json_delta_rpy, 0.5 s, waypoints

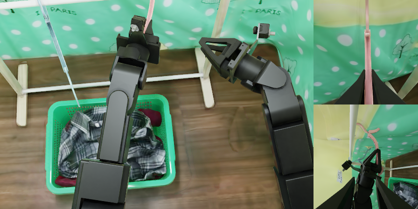R 527 -111 414, 69 72 -8, 12 -23 -97, 35. L 643 5 354, 91 -38 -17, -38 -92 0, 10. Camera 89 59 1156, 39 -5 -92, -14 -99 0

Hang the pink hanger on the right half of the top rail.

{"right": {"position": {"x": 0.0, "y": 0.2, "z": 0.1}, "rotation": {"roll": -0.1, "pitch": -0.1, "yaw": 0.0}, "grip": 0.36}, "left": {"position": {"x": -31.6, "y": 10.5, "z": 22.8}, "rotation": {"roll": -0.3, "pitch": -1.6, "yaw": -0.4}, "grip": 0.00}}
